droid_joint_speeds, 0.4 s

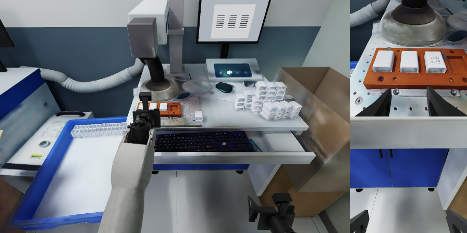R joints 32 -3 -3 127 -5 -26 1, 441 -248 181, 93 0 -36, -1 -100 -2, 89. L joints 17 2 -8 -103 10 50 -12, 732 167 346, 93 0 -36, 0 -100 1, 42. Torso joints -520. Base. Camera 155 61 800, 77 0 -64, 0 -100 0

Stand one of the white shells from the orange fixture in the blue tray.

[0.00, 0.00, 0.00, 0.00, 0.00, 0.00, 0.00, 0.01, 0.11, 0.04, -0.04, 0.12, 0.07, -0.01, -0.05, 0.52, 0.000, 0.000, 0.000, 0.000]
